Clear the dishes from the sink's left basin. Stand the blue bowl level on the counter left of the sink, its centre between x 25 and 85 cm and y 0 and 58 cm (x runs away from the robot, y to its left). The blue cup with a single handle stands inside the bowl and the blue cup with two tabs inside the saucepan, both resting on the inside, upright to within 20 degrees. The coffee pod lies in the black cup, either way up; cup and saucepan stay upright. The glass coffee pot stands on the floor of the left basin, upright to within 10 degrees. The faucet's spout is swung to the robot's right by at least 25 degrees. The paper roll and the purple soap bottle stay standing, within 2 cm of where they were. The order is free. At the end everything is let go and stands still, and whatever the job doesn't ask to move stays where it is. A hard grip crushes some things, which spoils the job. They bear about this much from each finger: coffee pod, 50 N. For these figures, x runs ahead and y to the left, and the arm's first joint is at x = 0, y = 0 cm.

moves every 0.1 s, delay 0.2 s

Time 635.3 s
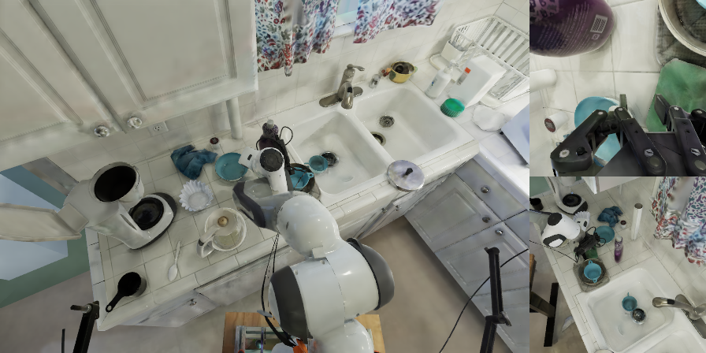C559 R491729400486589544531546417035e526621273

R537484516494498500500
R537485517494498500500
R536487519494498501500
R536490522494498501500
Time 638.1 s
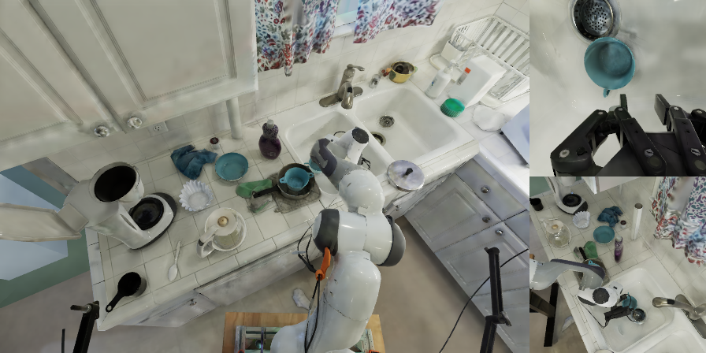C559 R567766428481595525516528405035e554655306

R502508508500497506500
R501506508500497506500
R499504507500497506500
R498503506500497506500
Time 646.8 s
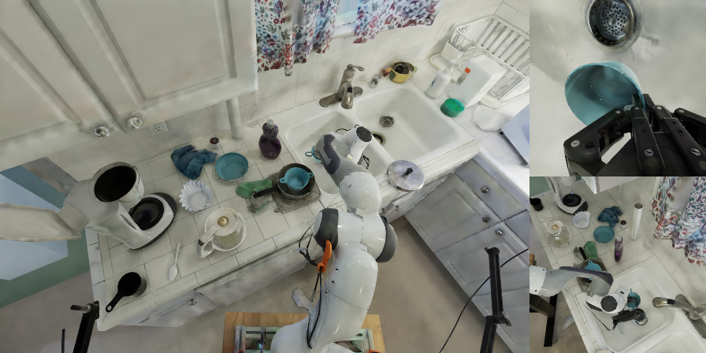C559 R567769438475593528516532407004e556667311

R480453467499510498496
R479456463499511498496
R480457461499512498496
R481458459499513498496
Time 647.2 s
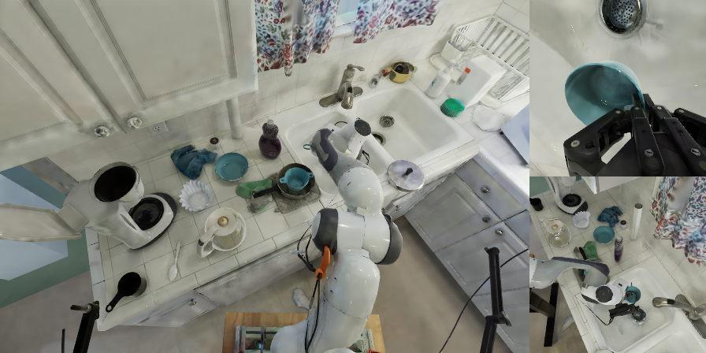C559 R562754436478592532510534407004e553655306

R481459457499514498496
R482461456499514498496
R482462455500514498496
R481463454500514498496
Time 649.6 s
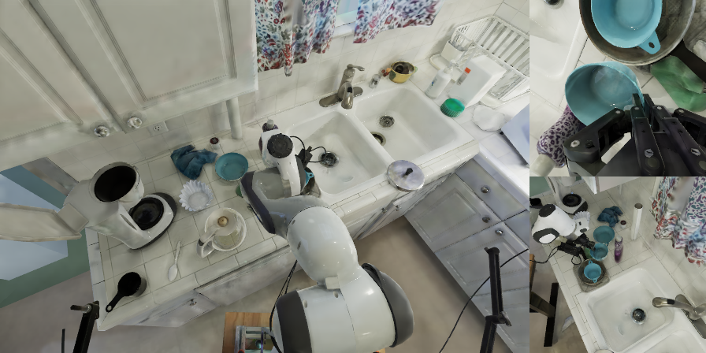C559 R503714395497591541446533422004e528617261

R462512499495514499496
R461513503495514498496
R461512505495514498496
R461511508496514497496
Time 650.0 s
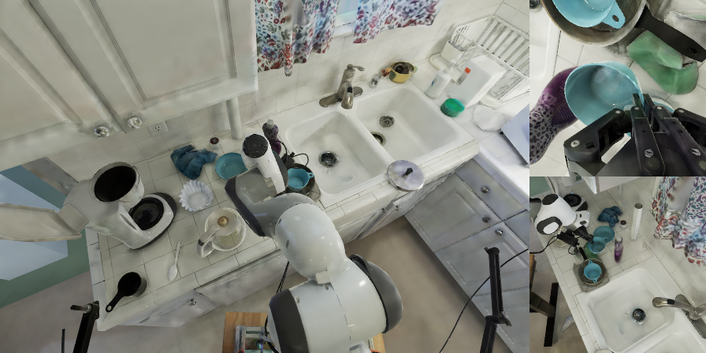C559 R489717393500593537438529427004e525618264

R461510510497515497496
R462509512497515497496
R462509513498515497496
R462510514498514496496
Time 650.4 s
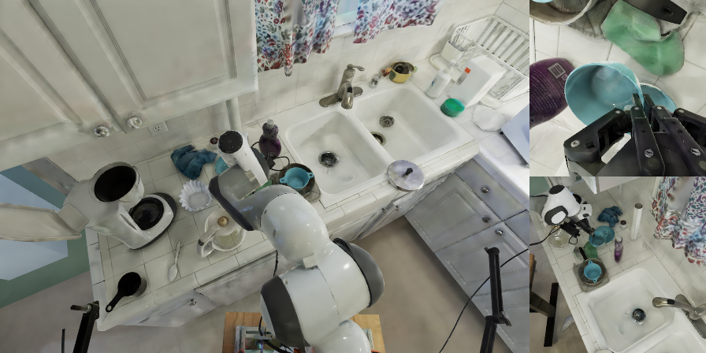C559 R475720395503594533430526434004e521621272

R463510515499514496496
R463513516499514495496
R465515517500514495496
R478512515500511495496
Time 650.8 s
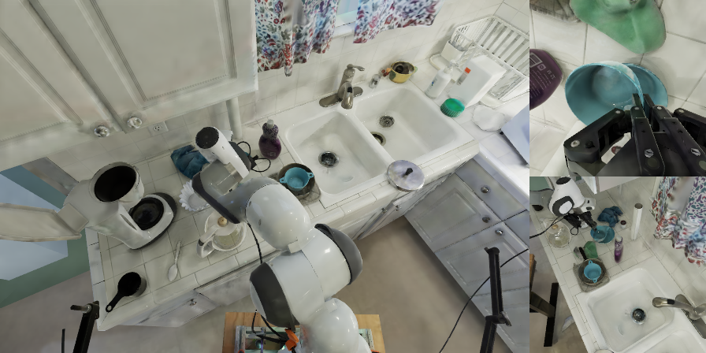C559 R461723398507595530423524441004e516627280

R488517514501509495496
R497520512501508495496
R502520510502507495496
R505519507502506495496
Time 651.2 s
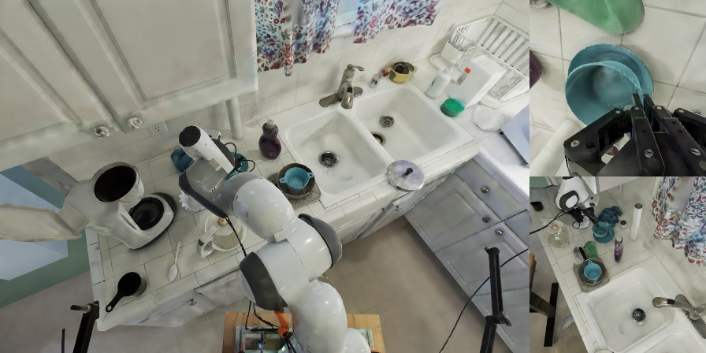C559 R451728401509596528419524446004e510633287

R506516505502505496496
R507512504502504496496
R507509505503503496496
R507506505503503497496
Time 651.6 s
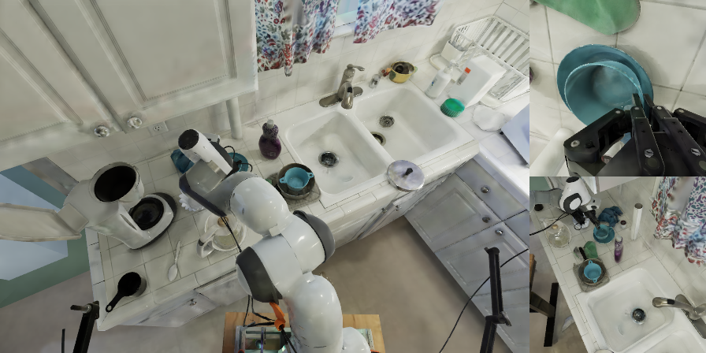C559 R450735402511596527418524448004e508637290

R507506505503503497496
R507506504503503497496
R507507504503503497496
R507506504503503497496
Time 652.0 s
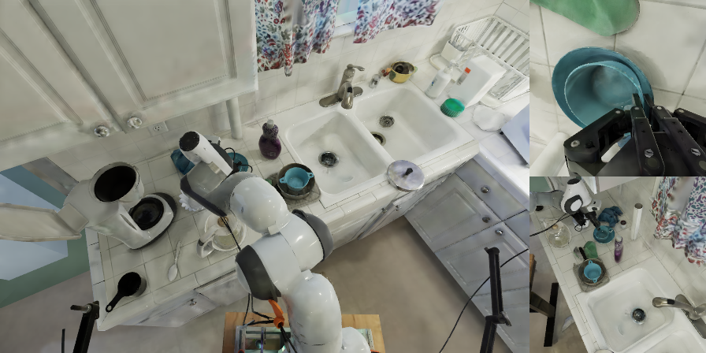C559 R450738402511596526418524448004e508638291

R507506503503503497496
R507505503503503497496
R507505502503503497496
R507505502503502497496
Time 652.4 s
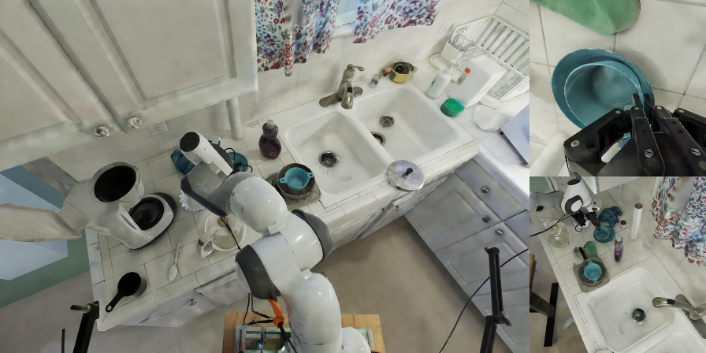C559 R450738402511596527418524449004e508638292

R507505502502502497496
R506504501502502497514
R505502500501502498514
R503501499501501499513
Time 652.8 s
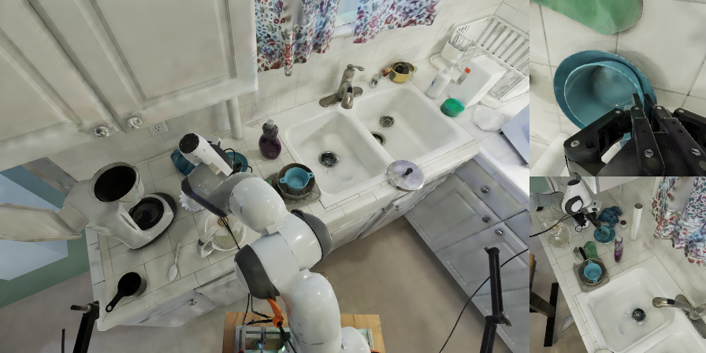C559 R451739403513595528417526450004e507638292

R502499498
R501497498
R501497498
R501497498
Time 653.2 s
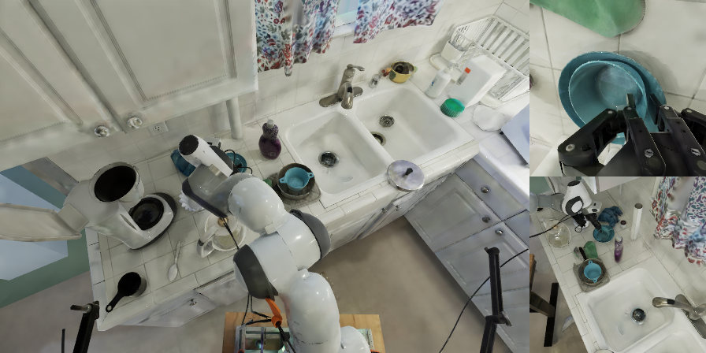C559 R452740403515595529417528451018e507639292

R501497498
R501497498
R501497498
R501497498
R501498499
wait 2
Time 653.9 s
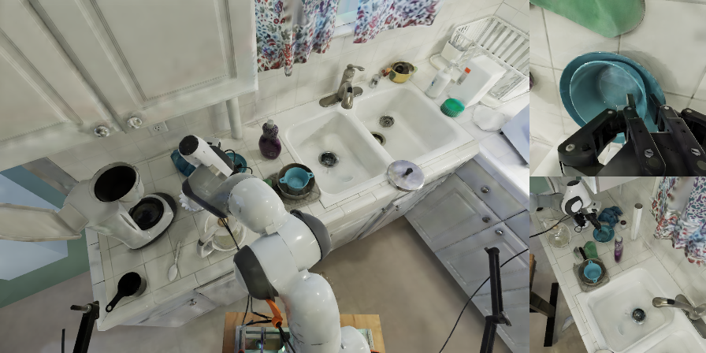C559 R452739403515595529417528451018e507638292

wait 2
R498491497
R497481494
R493473501501501501540
R489470507501503503540
R486479520503505505540
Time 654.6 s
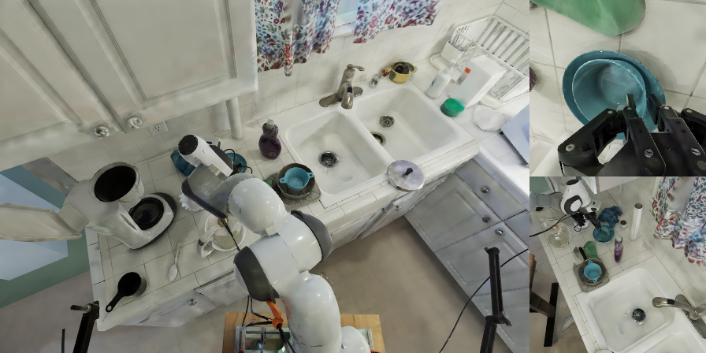C559 R451737403514594530417528451019e507637291

R484489532504507508540
R482499541505508510537
R480506549506509512529
R478511554506509514520
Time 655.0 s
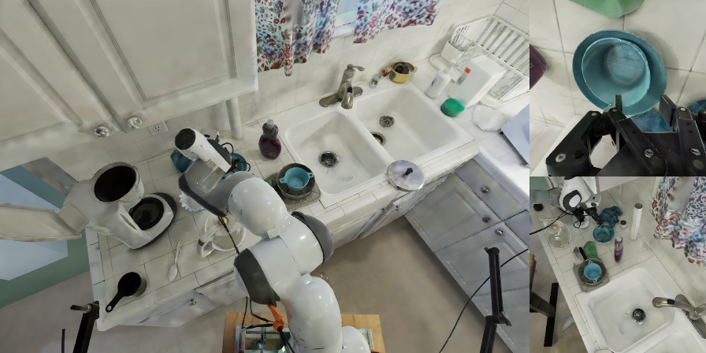C559 R449729408511593535414527456050e507637290

R477513556507510515512
R477512556507510516500
R479511552507509516500
R482509543505507513500
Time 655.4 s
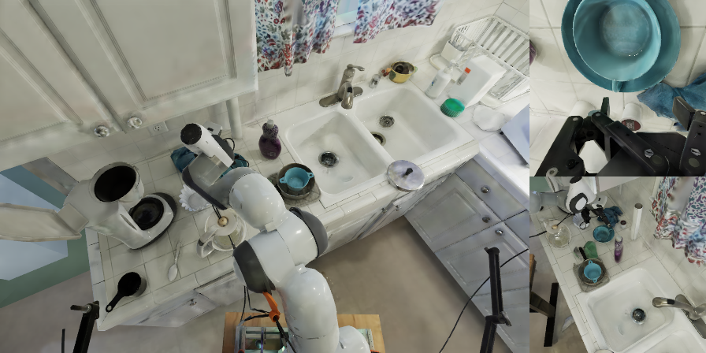C559 R446729420504591542408520466075e506643295

R485508537504506511500
R486507533503506510500
R488506530503505509500
R490506527503504508500
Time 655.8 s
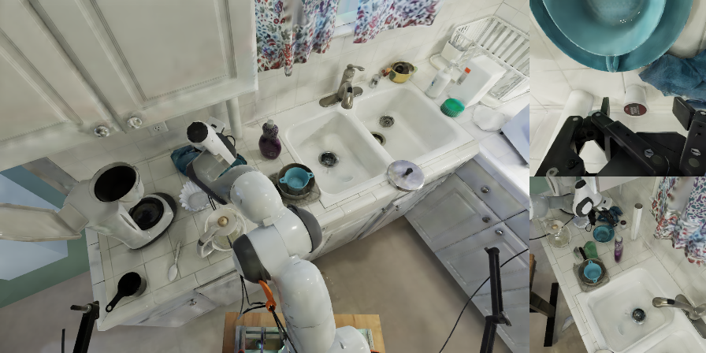C559 R442731431497587548404511473075e504649300

R491506523502504507500
R493507521501503507500
R493506520501503507500
R494506520501503506500
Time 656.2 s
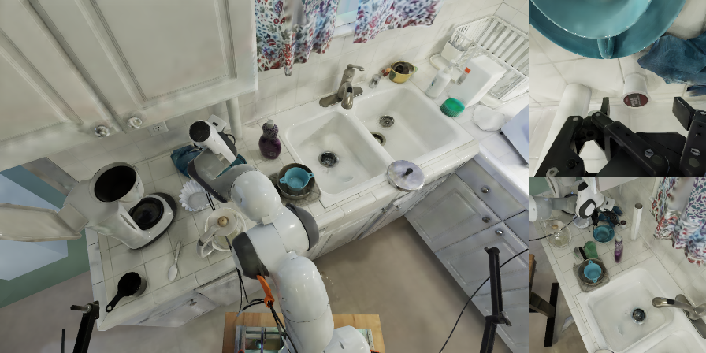C559 R440731436494585552403506477075e504653303

R494506519501503506500
R495507516501502505500
R496507513500502504500
R498506511500501503500
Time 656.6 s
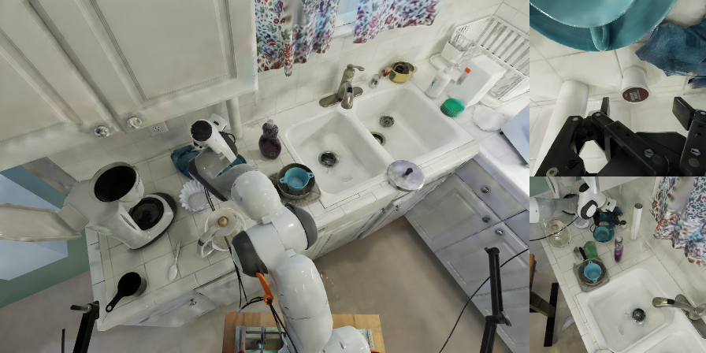C559 R439731439491584553402503479075e503656304

R498506510
R498505509
R499506509
R499505508
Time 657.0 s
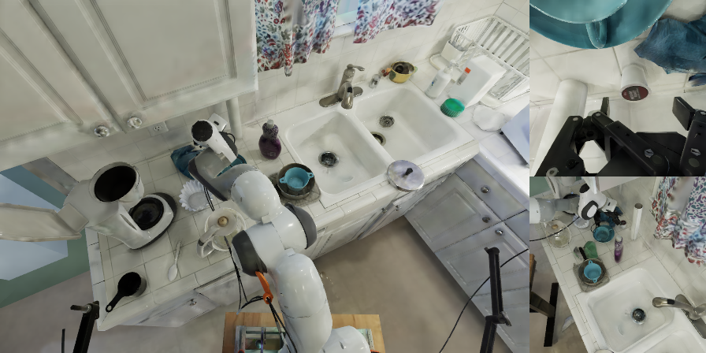C559 R439731440490584554402502480075e503657305

R499504506
R499502503
hold
R499498499
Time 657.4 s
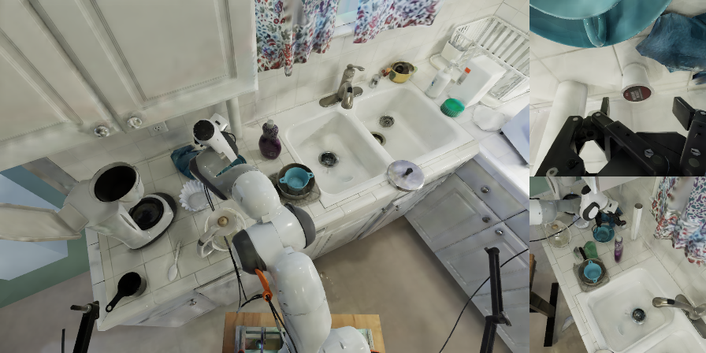C559 R439733442490584554402500481075e503659306

R499498498
R499499498
R500500497
R500500497
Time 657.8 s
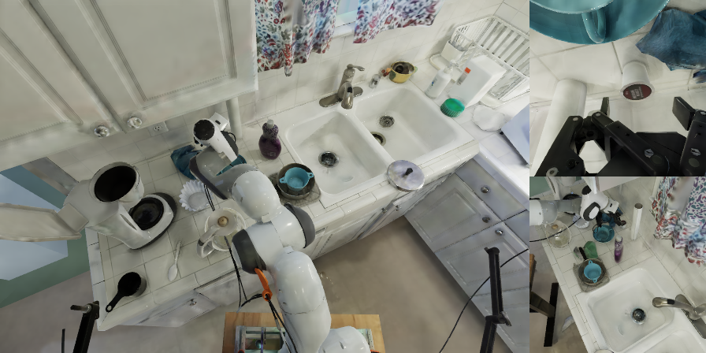C559 R439733443489583554402500481075e503660306

R501500498
R501500498
R502500498
R502500498
R502500498
R502500498
R501500498
R501500498
R501500498
R501500498
R501500498
R501500498
R501499498
R501499499
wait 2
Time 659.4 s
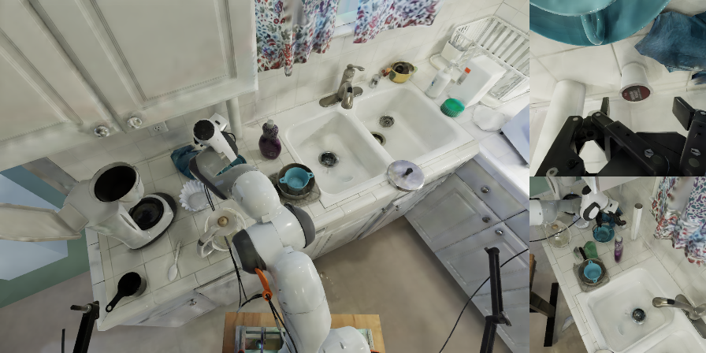C559 R438733442489584554402500480075e503660306

hold
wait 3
R499506504500505500500
R498511508500510500500
R496516512501510500500
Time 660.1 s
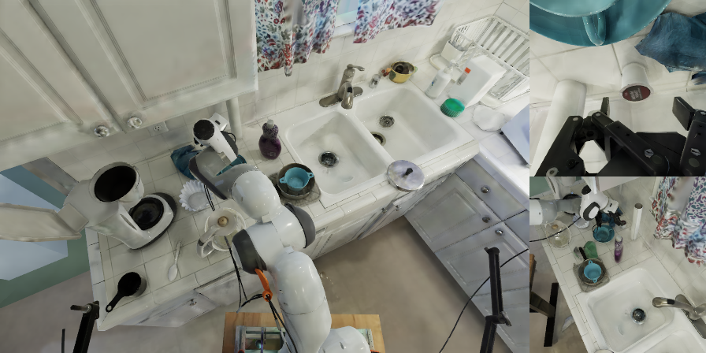C559 R439733442489584553402500480075e503660306

R493519518502508500500
R491519519503505500500
R491518520503503501500
R492512517503503501500
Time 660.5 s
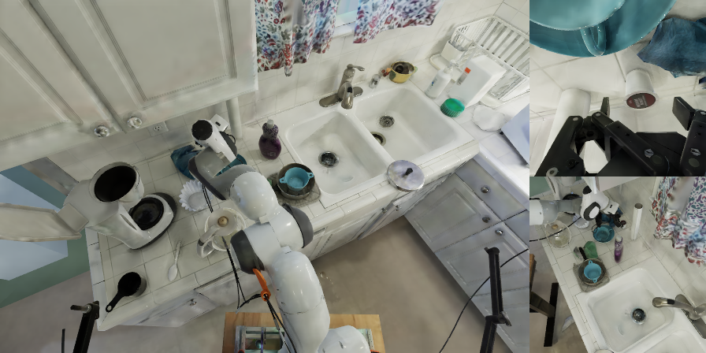C559 R440736442493585552401500486075e502662307

R492507515503503501500
R493503512503502501500
R493501510503502500500
R494501509502502500460
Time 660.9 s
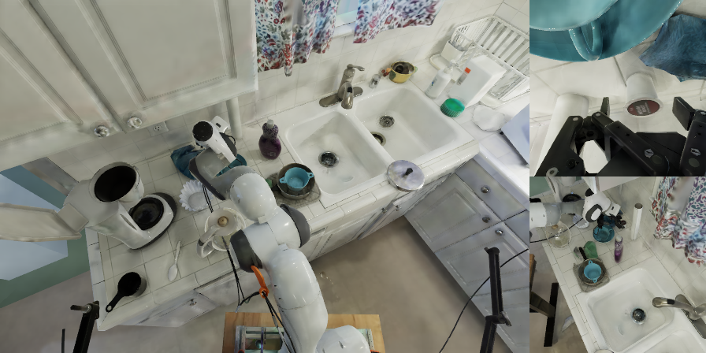C559 R439740444493585552401500487075e501667308

R494502509502502500460
R494501509503502500460
R494498508503502501460
R496495507502501501460
